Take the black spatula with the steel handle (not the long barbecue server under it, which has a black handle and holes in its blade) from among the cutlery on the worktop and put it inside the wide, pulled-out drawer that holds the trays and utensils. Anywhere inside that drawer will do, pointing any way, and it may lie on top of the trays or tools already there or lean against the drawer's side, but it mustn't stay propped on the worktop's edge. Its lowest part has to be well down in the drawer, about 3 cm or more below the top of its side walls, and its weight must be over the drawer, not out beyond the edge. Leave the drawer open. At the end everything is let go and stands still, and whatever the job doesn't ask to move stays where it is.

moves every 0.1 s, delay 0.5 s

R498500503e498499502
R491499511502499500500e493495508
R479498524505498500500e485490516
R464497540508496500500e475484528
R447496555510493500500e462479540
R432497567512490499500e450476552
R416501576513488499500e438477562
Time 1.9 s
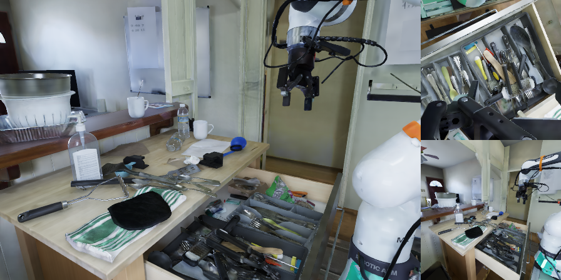C518 R560541433492594468416476451088e622485352

R401507581514486500500e428481569
R387514582514484501500e419488573
R416512560510487500500e437494555
R408518557510486501500e434501556
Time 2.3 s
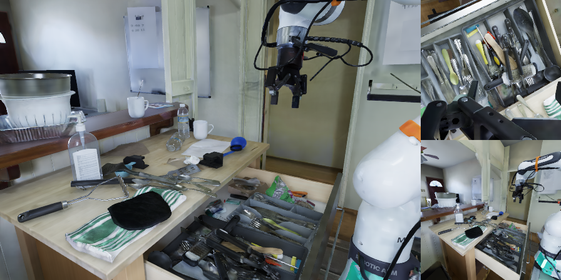C518 R548541445491597478418480446088e616482359

R395523556511484504500e430509556
R375530555513481506500e423518559
R404524540509486505500e439517546
R399533536508485505500e436524547
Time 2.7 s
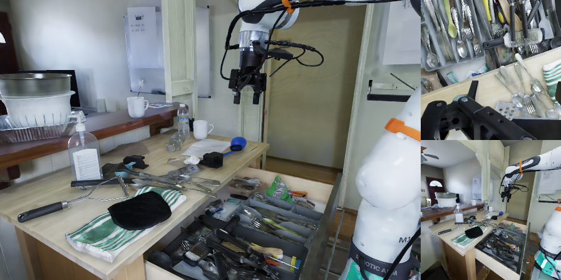C518 R520545465493599492426489433088e600478375

R394539533508484507500e434532545
R381545527509482509500e430540544
R377552518508482510500e429547542
R384555511507483510500e433551537
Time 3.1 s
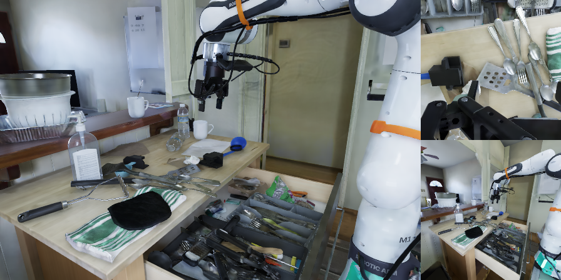C518 R490554478490599502438495422088e581480389

R398551507506485509500e441550531
R415543505505488509500e452546525
R433530504504491508500e463539519
R454517505503493506500e475528513
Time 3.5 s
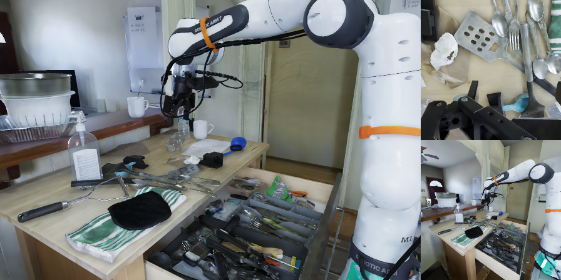C518 R460567484482598509451499413088e564488400

R472504506502495504500e486517508
R483496506501497503500
R489492506501498503500
R492492504501498503500
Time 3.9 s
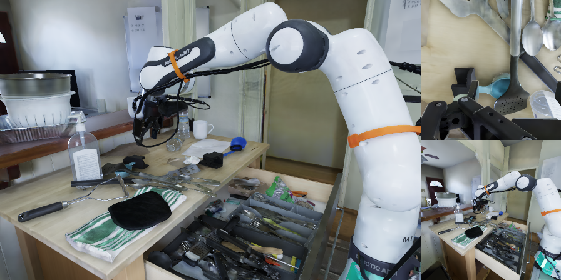C518 R434584483474596511462500407088e549499408

R493495503
R494496502
R495497502
R496498502
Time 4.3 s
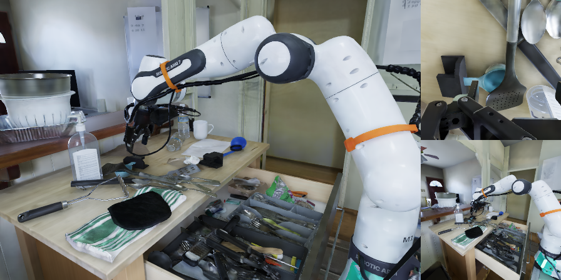C518 R428586484472595511464500407088e545504410

R497500502
hold
hold
hold
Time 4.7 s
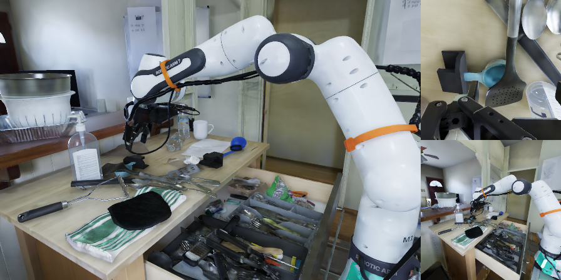C518 R427585484470595511466501406088e545504410

hold
hold
hold
hold
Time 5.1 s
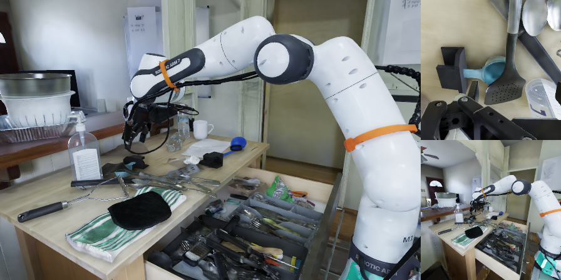C518 R426585485470595511466500406088e545505410

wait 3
R498514499499500499460
R494529499499500499460
R493533500500501500460
R490541501500501500460
R490541502500501500461
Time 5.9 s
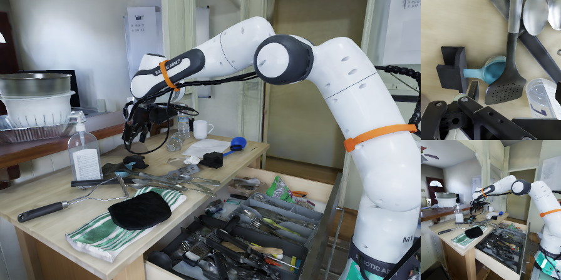C518 R426585485469594511466500406088e544505410

R490537501500501500470
R492524501501501500480
R492519501501501500488
R493515501
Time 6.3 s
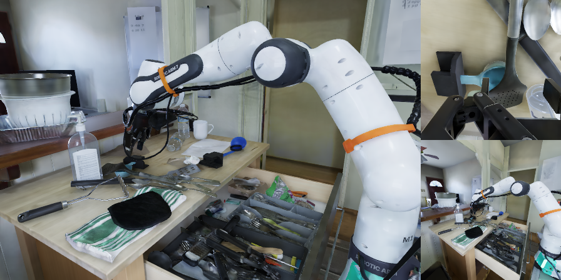C518 R425593485470595511466500406057e542508412

R493514500
R494514500
R494513500
R494512500
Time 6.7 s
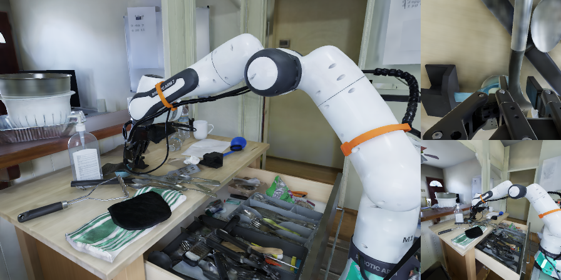C518 R424603485470595510466499406027e540512413

R494511500
R494510500
R495510500
R495507499
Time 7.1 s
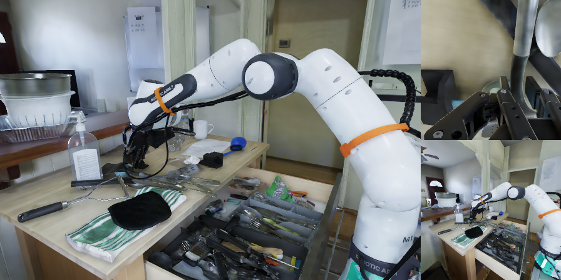C518 R423607485470595510466499406027e538515414

R496504499
R496501499
R497500499
R497500499
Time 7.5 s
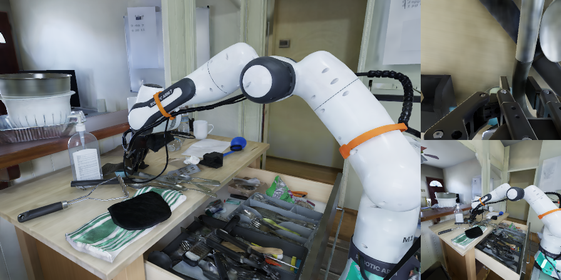C518 R422611486470595510466499406027e538516415

R497500498
R498501499
hold
R500501502
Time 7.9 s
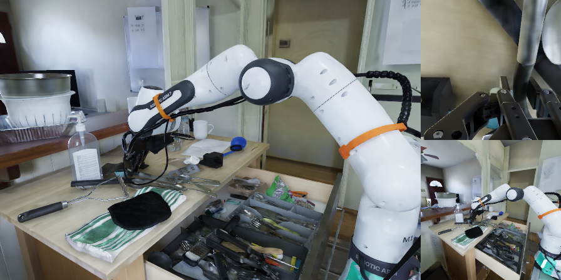C518 R422611486470595510466499406027e537517415

R501501503
R501500502
hold
hold
hold
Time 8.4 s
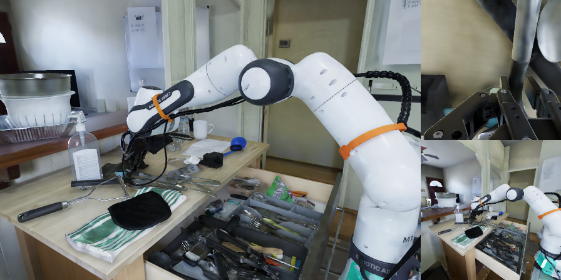C518 R421611485470595510466499406027e537517415

hold
hold
R501500501500500500474
R501500500500500500474
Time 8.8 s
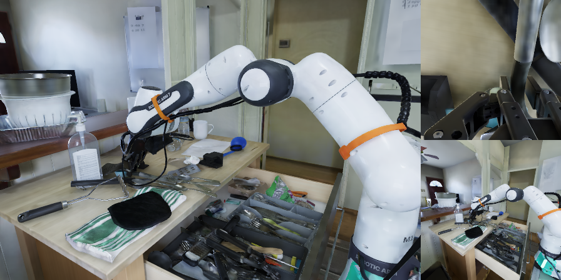C518 R421612485470595511465500406027e536518414

R501500500500500500477
R501500500500500500482
R501500500500500500482
R501500500500500500482
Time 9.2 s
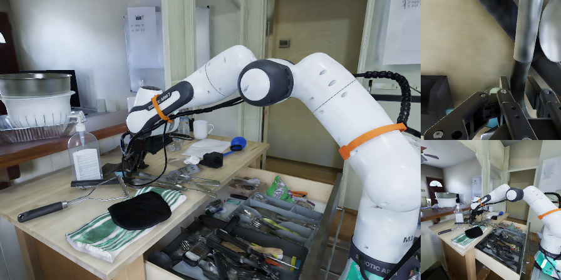C518 R421612485470595511465500406023e536518414

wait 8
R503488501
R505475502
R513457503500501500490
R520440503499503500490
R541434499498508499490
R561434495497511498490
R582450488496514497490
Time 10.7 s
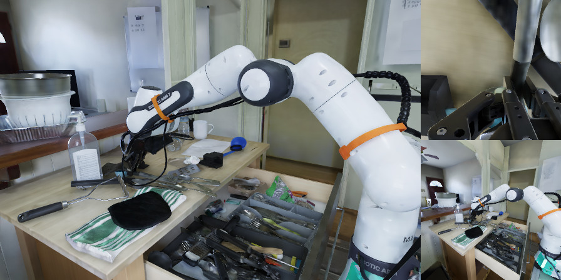C518 R421611486470595512465500406018e537516414

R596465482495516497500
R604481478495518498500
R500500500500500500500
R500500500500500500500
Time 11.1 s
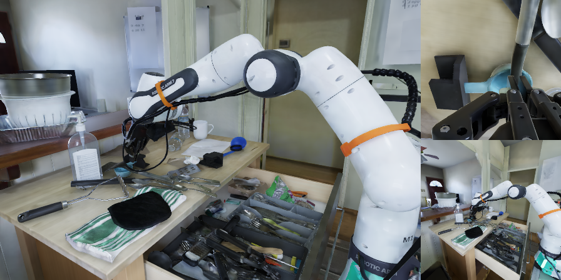C518 R426594490468593515459501409000e543508412

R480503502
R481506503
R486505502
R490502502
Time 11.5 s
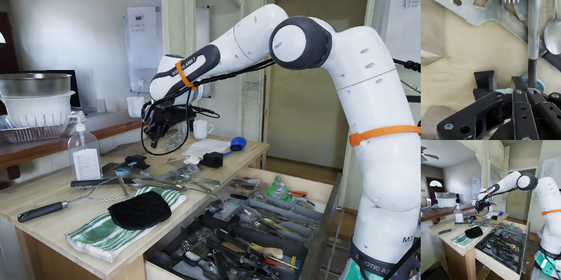C518 R448585490472594518445500416000e553496406

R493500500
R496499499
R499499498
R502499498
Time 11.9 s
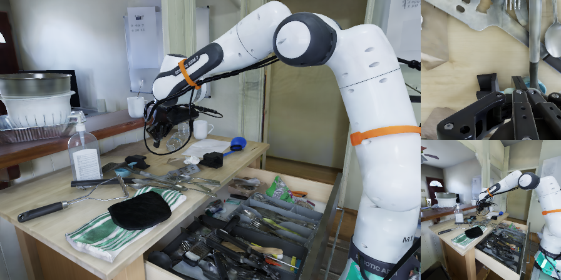C518 R445586490472594518446500416000e554495406

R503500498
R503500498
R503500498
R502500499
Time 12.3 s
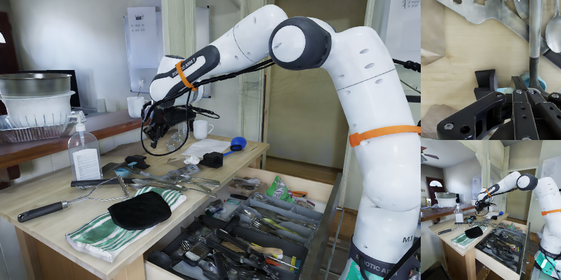C518 R443586491471594518447500415000e553496407

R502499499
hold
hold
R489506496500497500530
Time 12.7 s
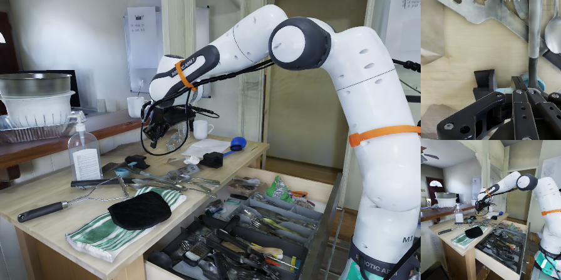C518 R443586491471594518448500415000e552496407

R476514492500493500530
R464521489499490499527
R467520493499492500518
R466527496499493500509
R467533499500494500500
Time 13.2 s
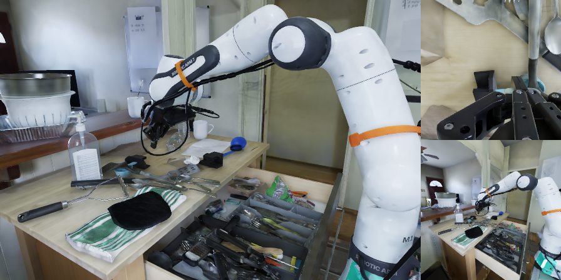C518 R443586490471594517448500415003e552497407

R467535499500494500500
R472529500500495500500
R478528502500497501500
R483525504
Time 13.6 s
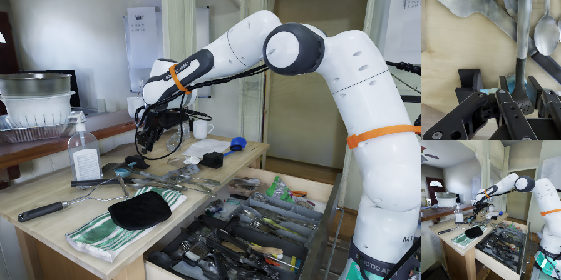C518 R435591486471595514456500410030e548501409

R487523505
R488520505
R488518504
R488515504501500503500
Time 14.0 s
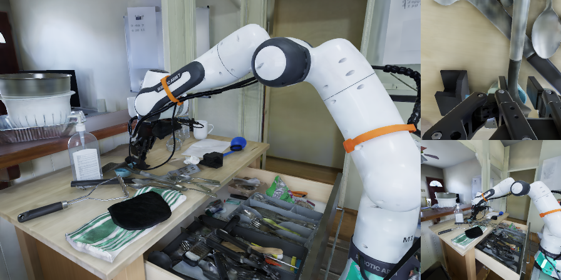C518 R429600485472595512461500408030e543507411

R489513504501500503500
R489512504501500503500
R489512504501500503500
R489512503502500503500
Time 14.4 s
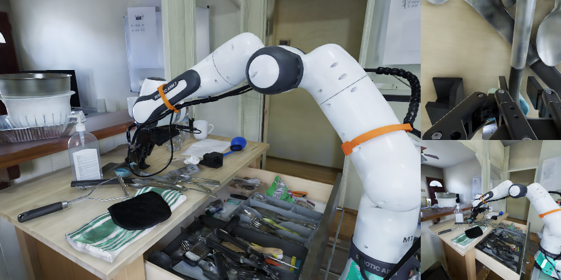C518 R428606486473596511461500408030e541511413

R489509503502500503500
R490507503501500503500
R491504503501500503500
R491503503501500503500
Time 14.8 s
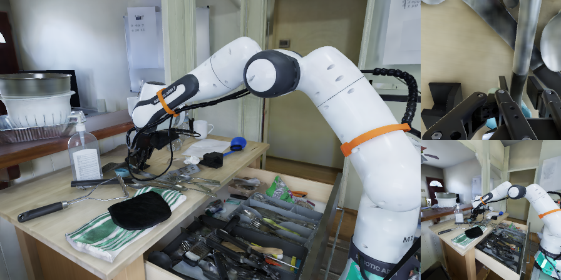C518 R428609486473596511461500408030e539513414

R492502503501500503500
R492503502501501503500
R493503502501501503500
R495503501
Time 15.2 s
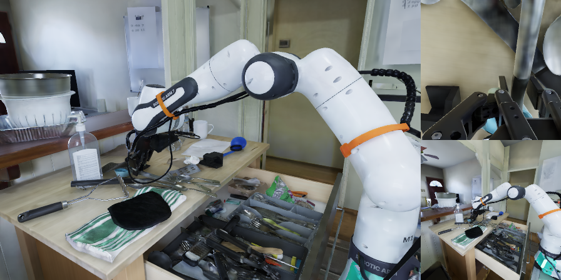C518 R427611486473596511462500408030e539514414

R497502500
hold
hold
R500498499
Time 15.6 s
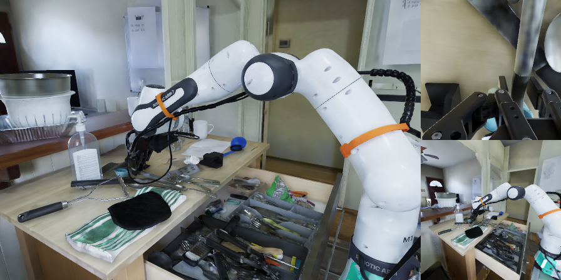C518 R426611487471595512462500408030e538514414

hold
hold
hold
hold
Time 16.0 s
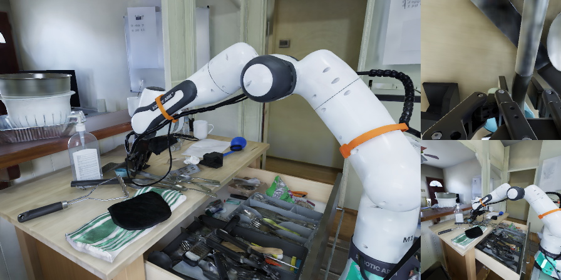C518 R425612487470595512461500408030e538515414

R501499499500500500470
R501499499500500500470
R501499499500500500473
R501499500500500499482
R501499500500500499482
R501499500500500499482
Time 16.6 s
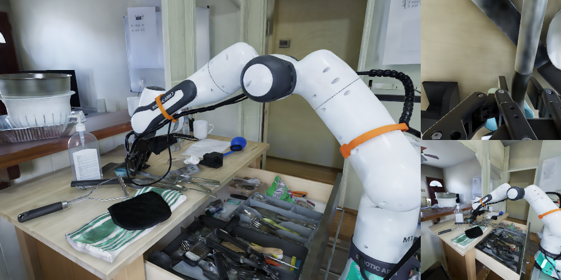C518 R425612487470595512461500408027e538515414

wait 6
R502500500
hold
hold
hold
hold
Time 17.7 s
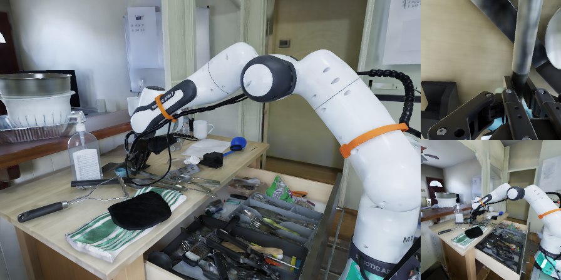C518 R425612486470595512461499408018e538515414

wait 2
R503488502
R505476503
R512458503500502500490
R519445503500503500490
R538439500499507500490
R555440496499511500490
R575455490498514500490
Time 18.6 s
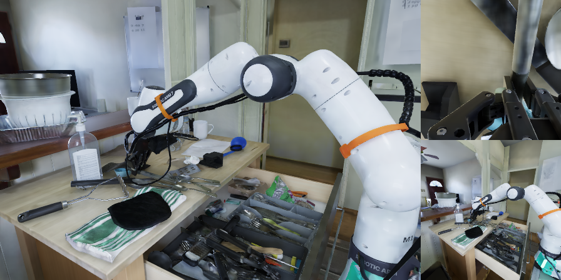C518 R425610487471595512461500408018e539514414

R588469485497516500490
R597484480497517500490
R599494478498518501490
R599499477499519502490
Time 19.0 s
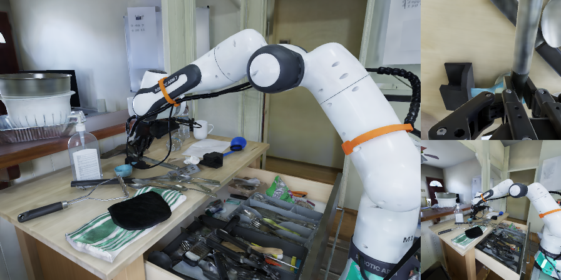C518 R430593490471594515455500411018e545506411

R598501476499520503490
R596501476500521503490
R595499477500521503490
R593498477500521504490
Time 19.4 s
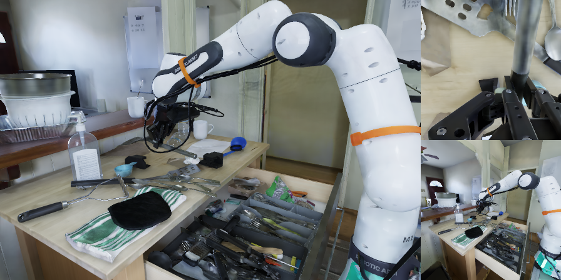C518 R454584489475595517440498420018e558492403

R592497478500521504490
R591496479501521504490
R590496480501520504490
R588496480502519504490
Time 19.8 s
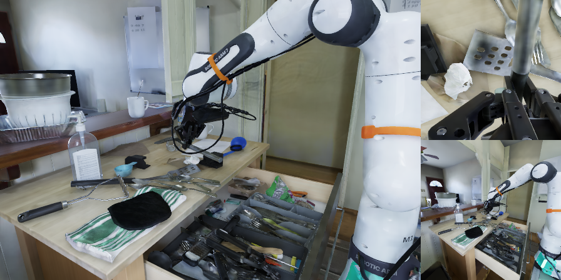C518 R482585485480596520423497436018e574482394

R587496481502519504490
R587499481502518503490
R587501482502517503490
R582513482502515502490
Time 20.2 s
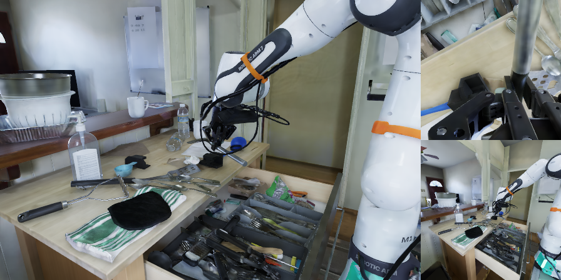C518 R510585481485596521410496456018e590478383

R577523483502514502490
R555535486502510502490
R535542491503507502490
R516541496503503502490
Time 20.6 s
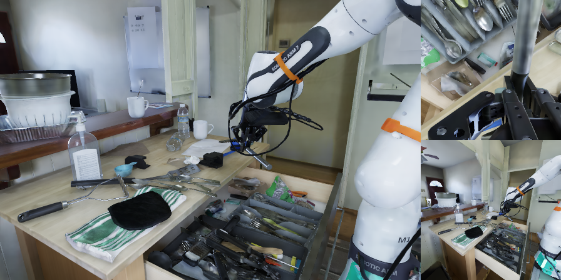C518 R536586478488596523403494475018e604478372

R506538500503501501490
R501525504503500500490
R501515507503500500490
R501507508503500500490
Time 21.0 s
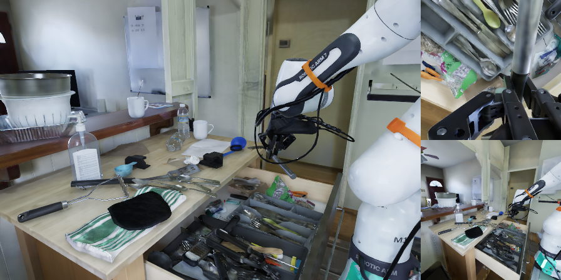C518 R556594473490597524401493488018e609479364

R501502508504500500490
R501500508504500500490
R501500507504499500490
R501502505
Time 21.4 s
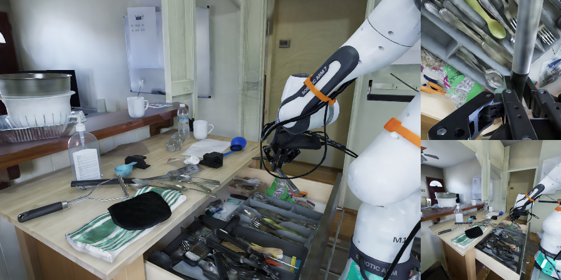C518 R557603471490597523401492489018e607478367

R500502502
R500502501
hold
hold
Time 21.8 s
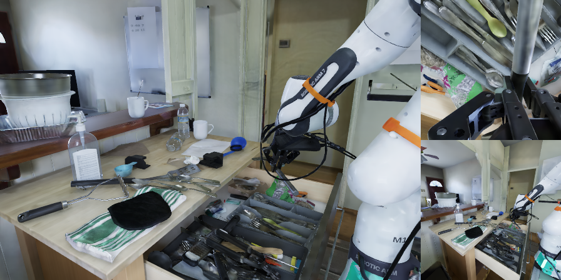C518 R557603473489596525401492490018e606478368

hold
hold
hold
R500516500
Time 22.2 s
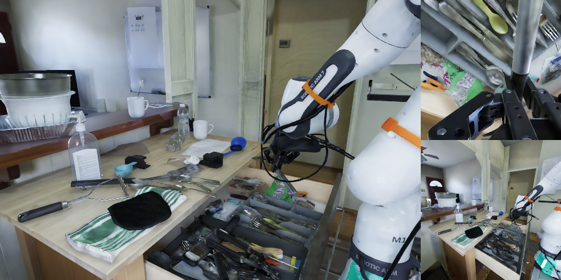C518 R557604473490596527401492489018e605478369

R500533500
R501554499
R502570500
R502580501
R503586504
R503579505
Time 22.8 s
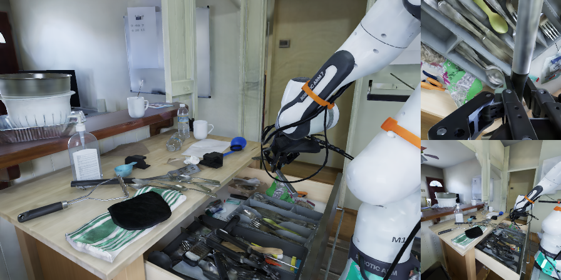C518 R557606473489595528401492489018e603478372

R501570506
R498555508
R497543510
R497531510
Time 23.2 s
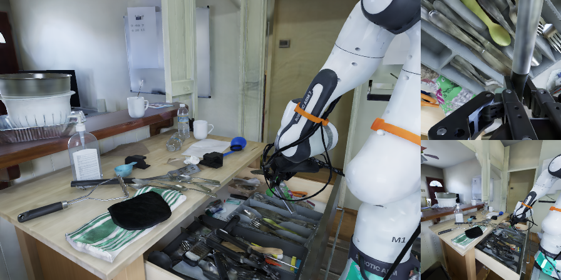C518 R557625472488595528401491488018e592479389

R498523509500503500490
R498514508500503500490
R498507507500503500490
R498503507500503500490
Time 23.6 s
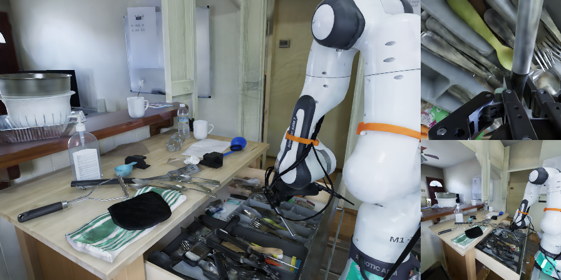C518 R558643471489596526401493486018e581486409

R498500506500503500490
R499500506500504500490
R499500505500504500490
R499500504
